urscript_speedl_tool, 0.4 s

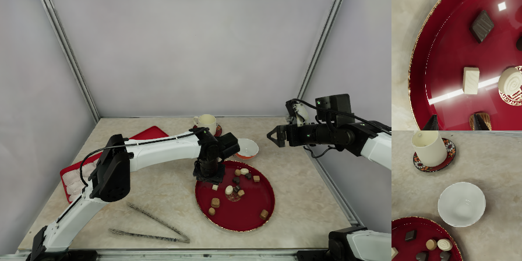R 293 429 489, -38 62 69, 92 17 35, 90. L 50 600 422, 9 98 20, 95 -2 -30, 32. Camera 666, 0 64 77, 100 1 0

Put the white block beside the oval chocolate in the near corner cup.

speedl(in_tool([0.000, 0.000, 0.000, 0.00, 0.00, 0.00]), a=5) # right
rq_move(0) # right
speedl(in_tool([0.012, 0.024, 0.021, -0.02, 0.02, 0.05]), a=5) # left
rq_move(166) # left
